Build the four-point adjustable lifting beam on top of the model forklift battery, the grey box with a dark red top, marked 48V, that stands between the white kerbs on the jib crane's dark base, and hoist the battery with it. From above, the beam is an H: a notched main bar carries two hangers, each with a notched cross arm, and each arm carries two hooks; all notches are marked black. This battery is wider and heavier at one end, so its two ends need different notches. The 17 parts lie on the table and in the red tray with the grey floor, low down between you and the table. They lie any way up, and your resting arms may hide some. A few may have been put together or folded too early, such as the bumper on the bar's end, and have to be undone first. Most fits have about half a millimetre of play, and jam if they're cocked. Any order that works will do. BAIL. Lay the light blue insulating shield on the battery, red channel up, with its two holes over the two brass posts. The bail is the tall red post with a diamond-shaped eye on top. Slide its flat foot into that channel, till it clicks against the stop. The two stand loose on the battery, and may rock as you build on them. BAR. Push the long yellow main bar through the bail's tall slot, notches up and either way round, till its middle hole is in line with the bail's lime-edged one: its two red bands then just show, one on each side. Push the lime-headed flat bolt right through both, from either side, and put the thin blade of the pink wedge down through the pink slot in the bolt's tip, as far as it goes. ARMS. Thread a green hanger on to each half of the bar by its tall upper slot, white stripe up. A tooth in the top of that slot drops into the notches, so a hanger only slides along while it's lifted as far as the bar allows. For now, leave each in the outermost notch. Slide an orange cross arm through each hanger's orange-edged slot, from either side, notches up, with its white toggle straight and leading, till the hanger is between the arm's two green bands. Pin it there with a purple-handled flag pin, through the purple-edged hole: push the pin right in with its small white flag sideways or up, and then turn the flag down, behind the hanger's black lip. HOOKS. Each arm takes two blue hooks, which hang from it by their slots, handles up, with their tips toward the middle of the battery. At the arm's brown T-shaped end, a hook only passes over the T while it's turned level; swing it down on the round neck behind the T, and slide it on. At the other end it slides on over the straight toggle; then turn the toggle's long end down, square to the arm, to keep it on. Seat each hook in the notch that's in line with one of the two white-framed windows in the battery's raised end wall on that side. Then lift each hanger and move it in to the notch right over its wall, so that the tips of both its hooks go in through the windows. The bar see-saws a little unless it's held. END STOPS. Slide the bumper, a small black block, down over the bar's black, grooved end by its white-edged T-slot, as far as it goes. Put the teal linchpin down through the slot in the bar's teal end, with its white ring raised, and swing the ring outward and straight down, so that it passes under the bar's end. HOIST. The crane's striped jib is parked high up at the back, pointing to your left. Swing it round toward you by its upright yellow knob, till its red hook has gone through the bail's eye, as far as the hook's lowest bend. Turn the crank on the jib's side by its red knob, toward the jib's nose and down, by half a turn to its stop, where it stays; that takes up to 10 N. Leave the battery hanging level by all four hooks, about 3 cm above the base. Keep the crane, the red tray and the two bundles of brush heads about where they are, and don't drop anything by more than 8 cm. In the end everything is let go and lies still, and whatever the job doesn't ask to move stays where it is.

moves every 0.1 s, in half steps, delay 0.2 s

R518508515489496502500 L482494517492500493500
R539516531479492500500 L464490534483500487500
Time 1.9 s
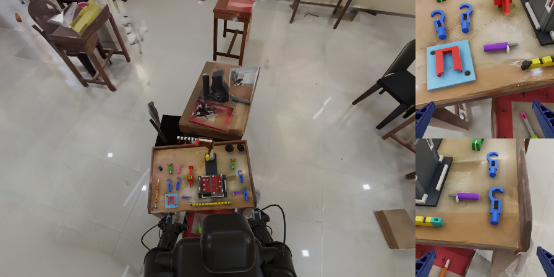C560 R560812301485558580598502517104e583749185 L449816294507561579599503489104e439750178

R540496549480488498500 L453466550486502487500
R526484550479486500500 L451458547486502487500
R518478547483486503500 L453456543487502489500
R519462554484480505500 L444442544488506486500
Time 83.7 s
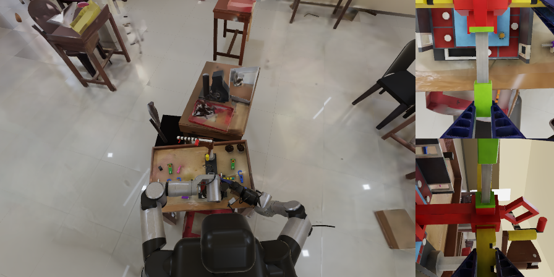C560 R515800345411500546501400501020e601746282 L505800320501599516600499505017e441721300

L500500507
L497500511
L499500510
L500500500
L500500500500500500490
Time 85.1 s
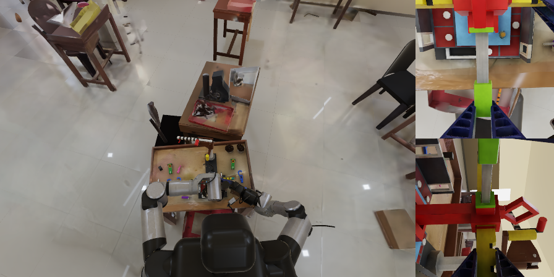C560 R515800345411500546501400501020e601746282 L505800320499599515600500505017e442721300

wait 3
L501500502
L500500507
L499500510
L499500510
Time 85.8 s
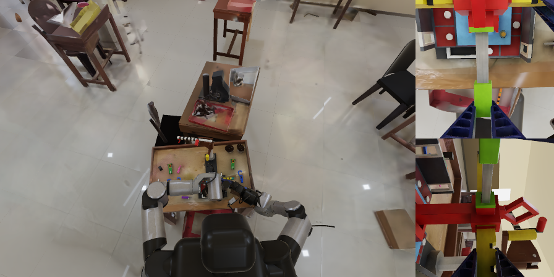C560 R515800345411499546501400501020e601746282 L505800320499599514600501505017e443721301

L499502514
L498502517
L498500520
L500500500500500500490
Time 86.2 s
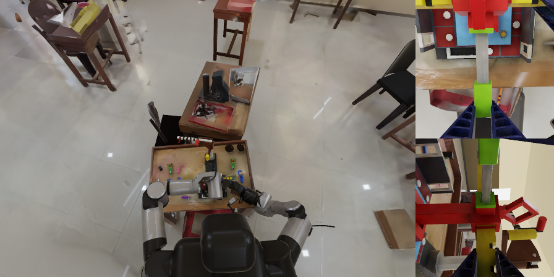C560 R515800345411499546501400501020e601746282 L505800320498599513600501504017e443721301

hold
hold
hold
hold
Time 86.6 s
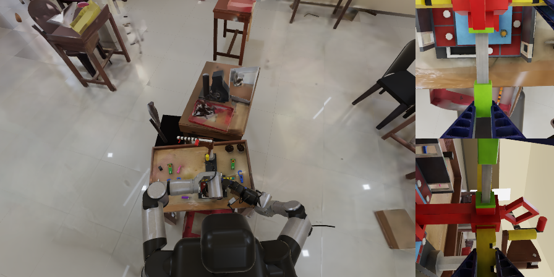C560 R515800345411500546501400501020e601746282 L505800320498599512600501504017e443721301

L500500500500500500490
L501500497498498501490
hold
hold
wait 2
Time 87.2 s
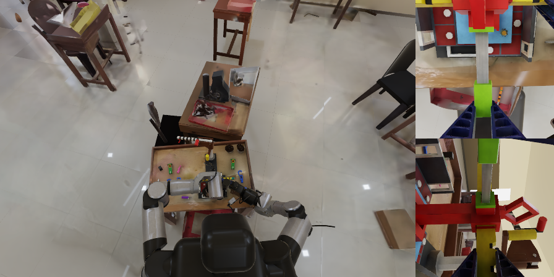C560 R515800345411500546501400501020e601746282 L505800320498599512600502505017e444721301

L499502503
L500502507
L498502513499500503490
L499500510
L500500500
L500500500
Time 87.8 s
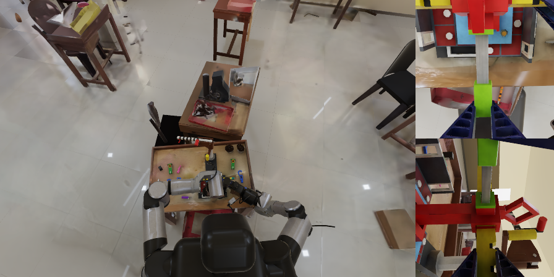C560 R515800345411500546501400501020e601746282 L505800320497599511600502504017e445721301

hold
hold
hold
L498500497498502501490
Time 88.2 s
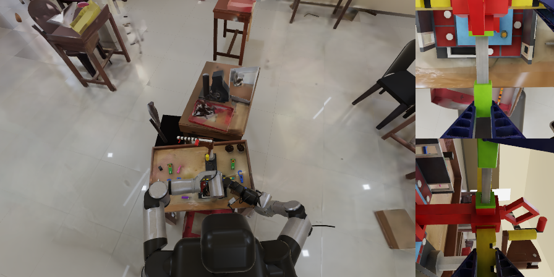C560 R515800345411500546501400501020e601746282 L505800320497599511600503505017e445721301

L499502494497502502490
L500502493
L501502495
L500502496
L500502496
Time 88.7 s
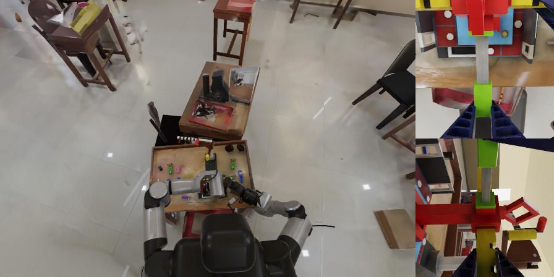C560 R515800345411500546501400501020e601746282 L505800320496599511600503504017e445721301

L500502496
L500502496
L500502496
L500502496
L500502500
L500502504
L501502509498500501490
L500502512
L499502514
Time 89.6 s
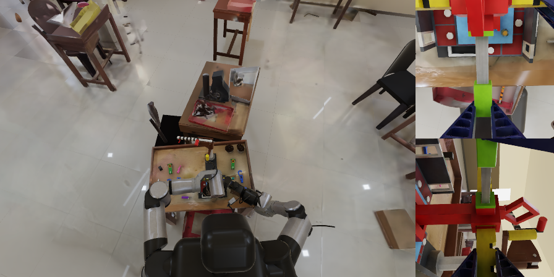C560 R515800345411500546501400501020e601746282 L505800320496599509600504504017e446721301

L499500514
L500500516
L500500516
L500500516
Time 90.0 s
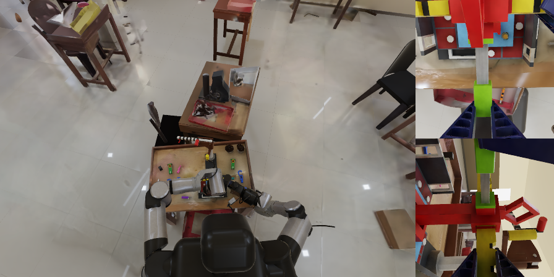C560 R515800345411500546501400501020e601746282 L505801322495600508600504504017e446721301

L499500519
L499500519
L499500514
L499500514
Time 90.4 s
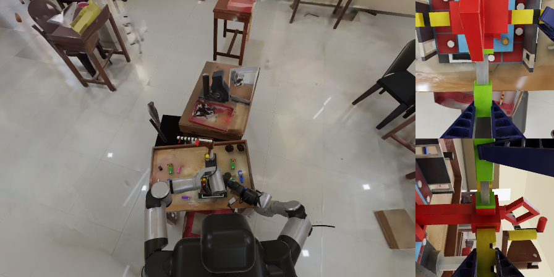C560 R515800345411500546501400501020e601746282 L504801324495600508600504504017e447721301

L498500517
L499500519
L500500516
L500500516
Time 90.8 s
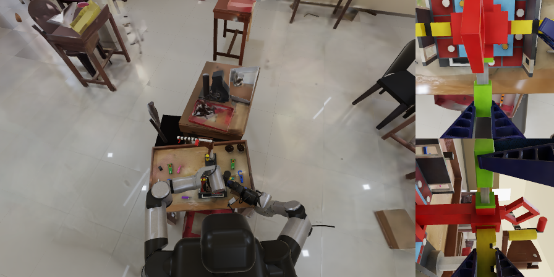C560 R515800345411500546501400501020e601746282 L504801326495600508600504504017e448721301

L500500516
L498500517
L500500516
L500500516
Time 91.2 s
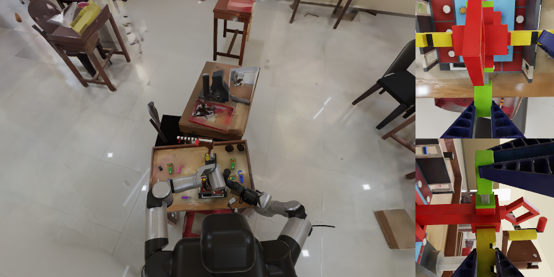C560 R515800345411500546501400501020e601746282 L504801328495600508600504504017e448721301

L498500517
L498500517
L500500516
L500500512
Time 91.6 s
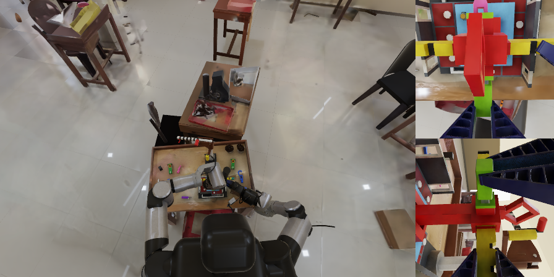C560 R515800345411500546501400501020e601746282 L504801330496600508600504504017e449721301

L500500507
L500500507
L500500507
L499500505
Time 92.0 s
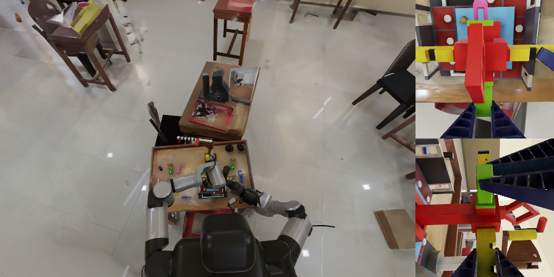C560 R515800345411500546501400501020e601746282 L504801331496600508600504504017e449721301

L500500504
hold
hold
L500500500
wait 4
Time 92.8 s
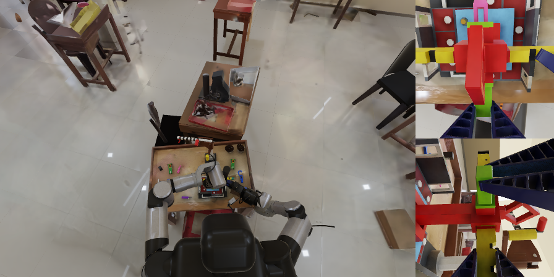C560 R515800345411500546501400501020e601746282 L504801331495599509600504504017e449721301

L500500500500500500514
L500500500500500500512
L500500500498500501510
hold
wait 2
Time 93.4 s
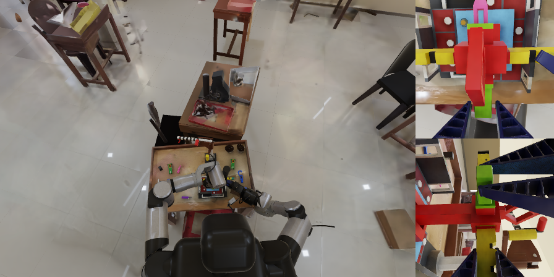C560 R515800345411500546501400501020e601746282 L504801331495599509600504504027e449721301

L501486497
L501472497
L503454498
L504444495
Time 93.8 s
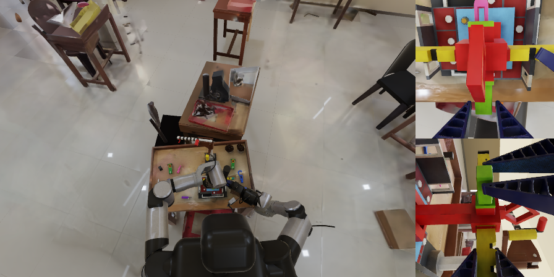C560 R515800345411500546501400501020e601746282 L504800331495600508600505504027e449720301

L476438511503508494514
L447438528506516490514
L435454535507516489508
L445472529506518487500
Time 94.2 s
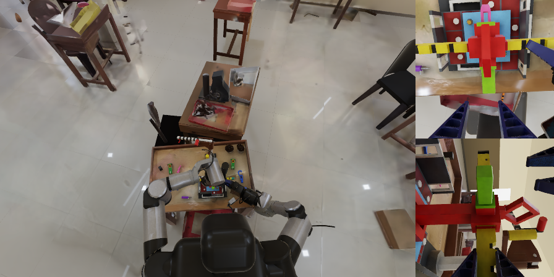C560 R515800345411500546501400501020e601746282 L501788332498599510600502500036e445715301

L462488518504512491500
L460498519506512490500
L450506526509520488500
L439510530509518488500
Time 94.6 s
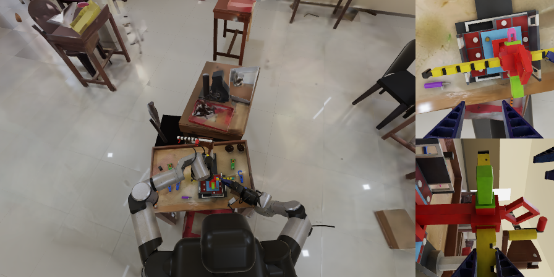C560 R515800345411500546501400501020e601746282 L490782338507599515599495488040e430712298

L444518527509518488500
L443524528511516487500
L439528530512516489500
L441532529515514489500
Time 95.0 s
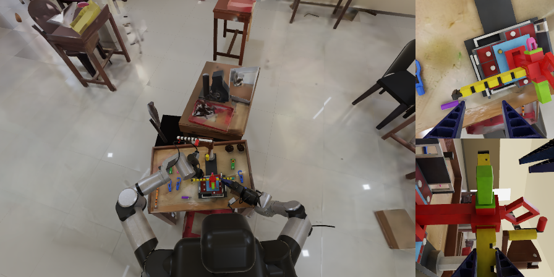C560 R515800345411500546501400501020e601746282 L479784345518596520596487473040e417714292

L443538528515512489500
L443542526516512491500
L463530519510506494500
L462532518511504496500
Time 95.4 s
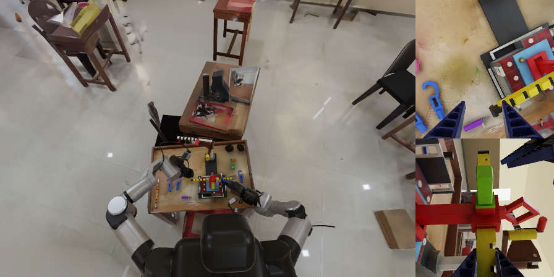C560 R515800345411500546501400501020e601746282 L468791351529592528590484460040e407718284

L458538527519508493500
L442552527520506495500e474538462
L461536516512502497500e485530474
L465538516512498497500
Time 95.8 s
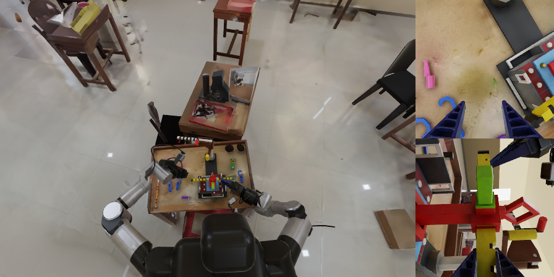C560 R515800345411500546501400501020e601746282 L460797356534586537587486453040e402722278

L461544525521498497500
L446560519521496500500
L468538509512498500500
L473542509510496501500
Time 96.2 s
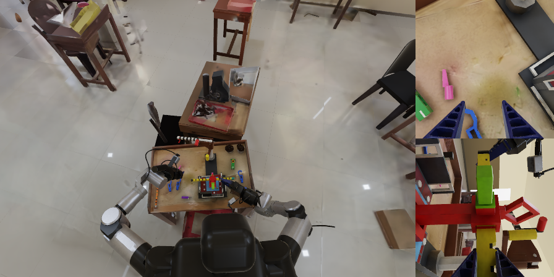C560 R515800345411500546501400501020e601746282 L452805361536580549587491451040e399728273

L471548514514496501500
L466556506510494501500
L472546504507496500500
L480538505504498500500
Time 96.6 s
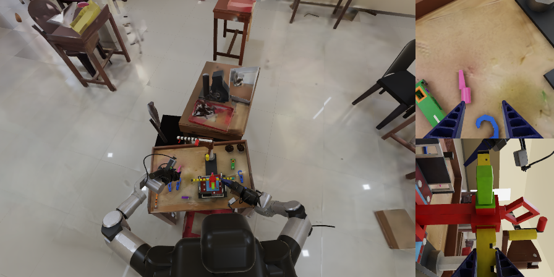C560 R515800345411500546501400501020e601746282 L446814364534575557588496452040e399733270

L480534502503496501500
L485526502
L490520499
L490516499503498501500e502516492
